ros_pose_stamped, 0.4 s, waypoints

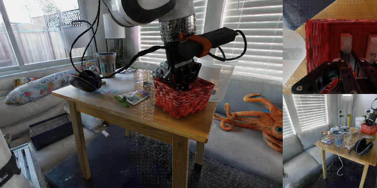R 488 -205 43, 21 -7 -98, -94 26 -22, 14. Camera 102 -429 226, 62 68 -39, 73 -68 -2
pose: {position: {x: 0.4877, y: -0.2048, z: 0.0427}, orientation: {x: -0.603, y: 0.790, z: -0.093, w: 0.061}}
gripper: {position: 0.0145}

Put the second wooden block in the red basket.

pose: {position: {x: 0.4905, y: -0.2047, z: 0.0367}, orientation: {x: -0.595, y: 0.796, z: -0.089, w: 0.066}}
gripper: {position: 0.0001}
